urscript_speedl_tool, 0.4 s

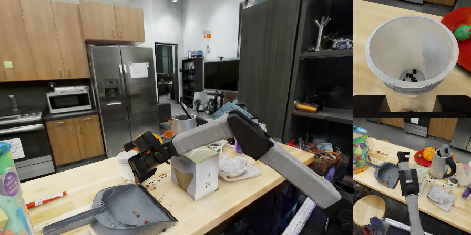R -170 437 602, -63 62 48, 61 0 79, 20. Camera 449, -1 27 96, 100 4 0

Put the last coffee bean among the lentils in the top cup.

speedl(in_tool([0.001, -0.001, 0.001, -0.01, -0.01, 0.00]), a=5)
rq_move(255)
